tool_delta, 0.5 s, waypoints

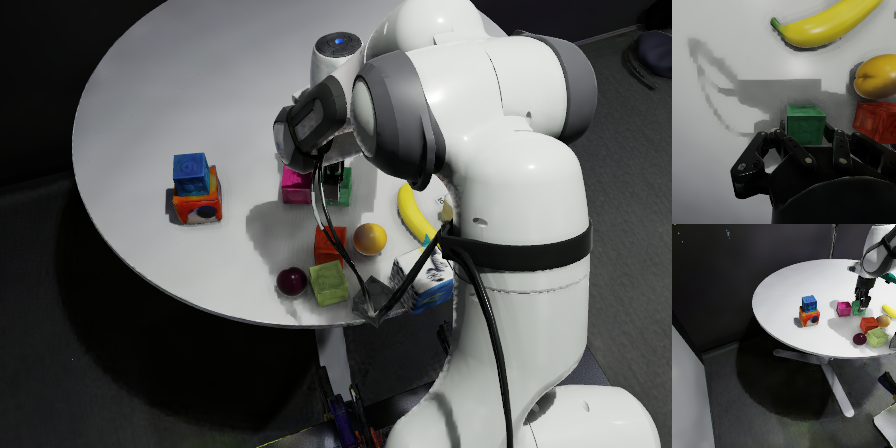R 1 994 725, 0 100 0, -13 0 -99, 66. Camera 1025, 0 84 54, 100 0 0

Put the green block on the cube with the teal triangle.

R499496499499500499446
